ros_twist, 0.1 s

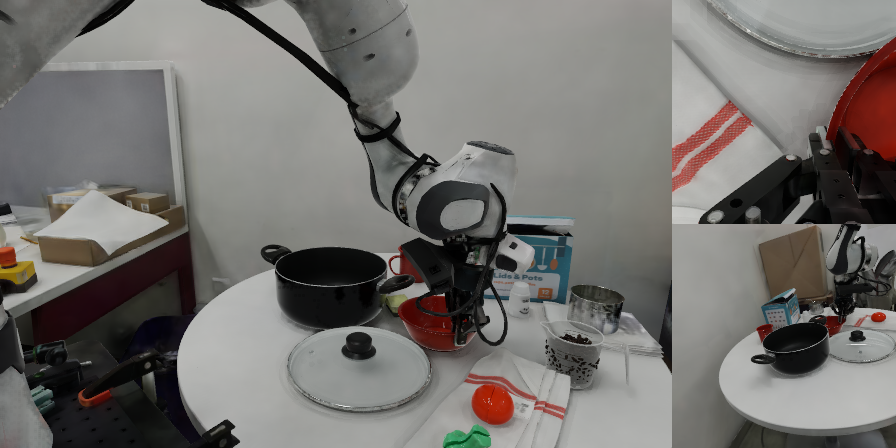R 654 -141 46, 9 13 -99, 55 82 16, 11. Camera 13 -484 440, 68 69 -26, 71 -70 0

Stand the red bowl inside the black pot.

twist: {linear: {x: 0.006, y: -0.021, z: 0.017}, angular: {x: 0.05, y: 0.02, z: 0.00}}
gripper: {position: 0.000}
